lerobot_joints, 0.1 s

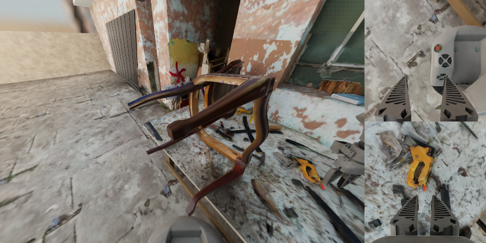R joints 36 -79 -108 -52 49 -69 45, 320 -730 75, -10 -9 -99, -20 -97 11, 47. L joints 111 8 -11 -115 -4 49 -11, -2 331 -242, 9 0 -100, 0 -100 0, 119. Base. Camera 53 25 653, 81 0 -58, -1 -100 0
{"right_j1.pos": 36.3, "right_j2.pos": -78.9, "right_j3.pos": -107.8, "right_j4.pos": -51.6, "right_j5.pos": 48.6, "right_j6.pos": -69.0, "right_j7.pos": 45.3, "right_grip.pos": 39, "left_j1.pos": 110.9, "left_j2.pos": 7.8, "left_j3.pos": -11.3, "left_j4.pos": -114.7, "left_j5.pos": -3.5, "left_j6.pos": 49.4, "left_j7.pos": -10.8, "left_grip.pos": 99, "forward.pos": 0.0, "left.pos": 0.0, "turn_left.pos": 0.0}

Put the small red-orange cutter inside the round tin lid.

{"right_j1.pos": 35.7, "right_j2.pos": -79.1, "right_j3.pos": -107.6, "right_j4.pos": -51.2, "right_j5.pos": 48.9, "right_j6.pos": -68.6, "right_j7.pos": 45.0, "right_grip.pos": 40, "left_j1.pos": 110.9, "left_j2.pos": 7.8, "left_j3.pos": -11.3, "left_j4.pos": -114.7, "left_j5.pos": -3.5, "left_j6.pos": 49.4, "left_j7.pos": -10.8, "left_grip.pos": 99, "forward.pos": -0.1, "left.pos": 0.0, "turn_left.pos": 0.0}
